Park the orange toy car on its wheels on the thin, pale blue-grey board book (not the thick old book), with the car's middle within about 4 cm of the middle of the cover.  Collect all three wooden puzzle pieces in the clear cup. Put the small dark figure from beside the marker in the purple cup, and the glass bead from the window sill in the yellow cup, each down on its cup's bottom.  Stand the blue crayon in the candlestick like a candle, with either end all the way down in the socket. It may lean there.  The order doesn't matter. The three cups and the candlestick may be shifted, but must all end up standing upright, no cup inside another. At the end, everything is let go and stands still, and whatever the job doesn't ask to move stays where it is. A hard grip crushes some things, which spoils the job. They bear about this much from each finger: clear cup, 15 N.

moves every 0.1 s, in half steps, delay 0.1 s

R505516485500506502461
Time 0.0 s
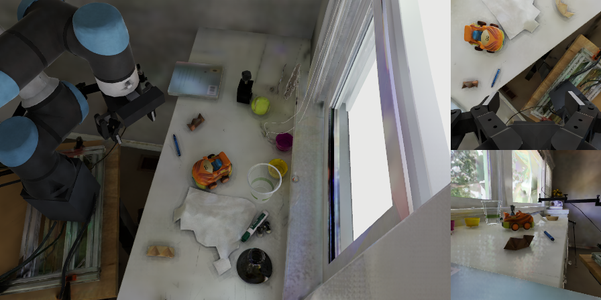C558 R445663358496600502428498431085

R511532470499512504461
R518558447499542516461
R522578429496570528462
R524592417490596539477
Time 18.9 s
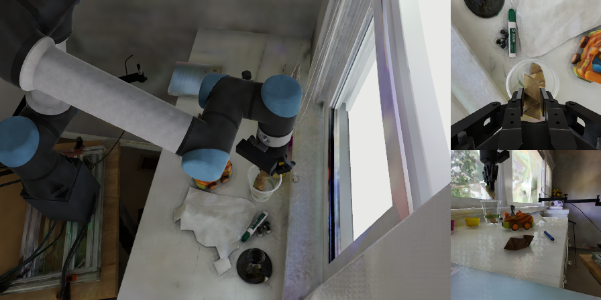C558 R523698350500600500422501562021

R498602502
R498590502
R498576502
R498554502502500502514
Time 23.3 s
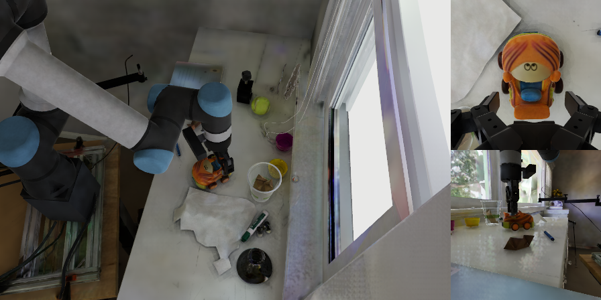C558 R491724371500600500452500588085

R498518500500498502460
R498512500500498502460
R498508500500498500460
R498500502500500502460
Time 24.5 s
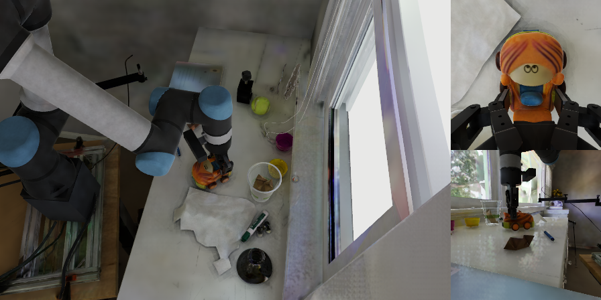C558 R491726371500600500452500588056

R490430563500498500490
R484432609498496500490
R478436647498494500490
R473446678498492500490
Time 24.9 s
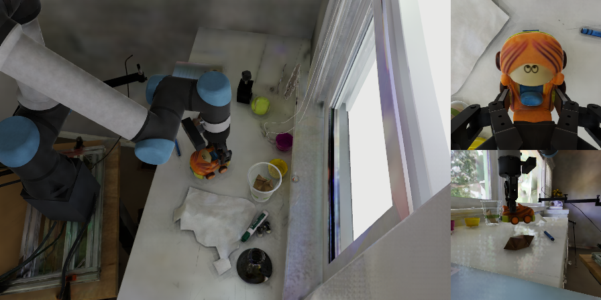C558 R490719378499600500451499587056

R471454700500490500490
R468464714500490500490
R466472722500490500490
R465480726500490498490
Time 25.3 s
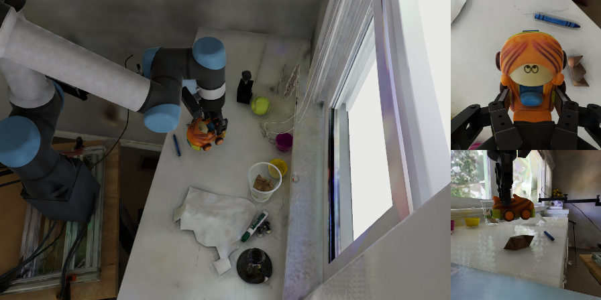C558 R486714401499600500448500586056

R463488727500490500490
R462496729500490500490
R462502729500490500490
R464510723500490500490
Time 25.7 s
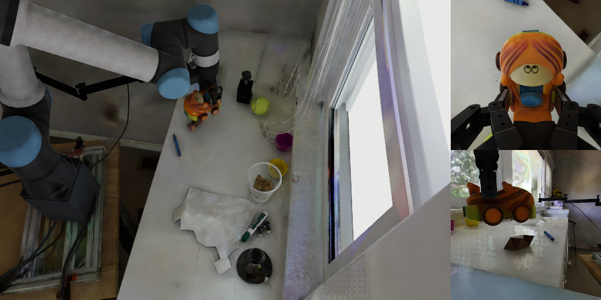C558 R482712428500600500445500583056

R465516718500490500490
R468526694500492500490
R471534672
R479544624
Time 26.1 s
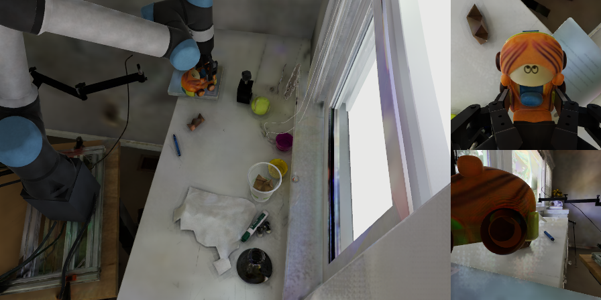C558 R478713453500600500442500581056

R486550583
R494546548
R498538526
R501526513500500500530
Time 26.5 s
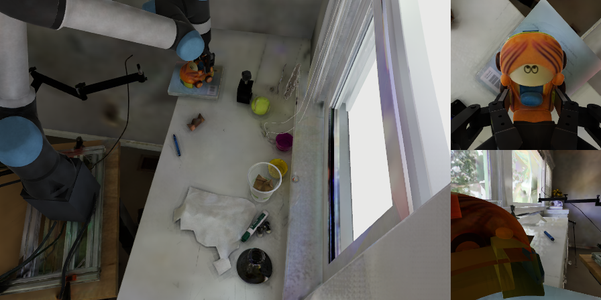C558 R475719465500600500441500581056

R503516507500500500530
R503510505500500500530
R502506502500500500530
R502504502500500500522
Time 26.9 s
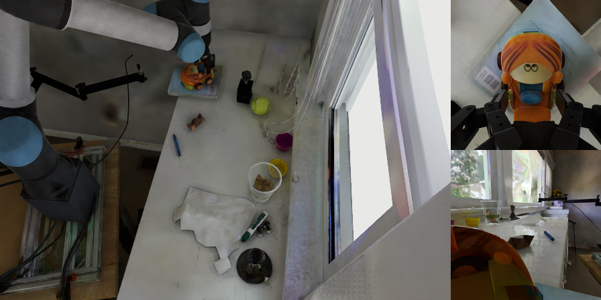C558 R476721466500600500441500581071

R502500500500500500507
hold
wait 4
R498476500
R500454500
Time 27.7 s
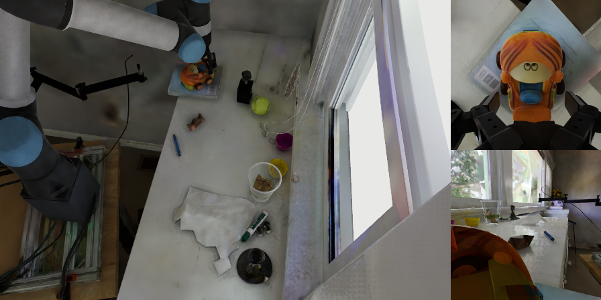C558 R476721467500600500441500581085

R500426490498498502500
R500406480
R503418431482492515460
R503438384469488528460
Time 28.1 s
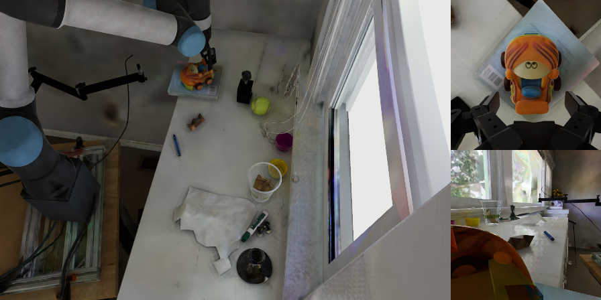C558 R476715466499600499440500580085

R503474335453482545460
R502504302443478557461
R498532291439476564476
R495554290440474569491
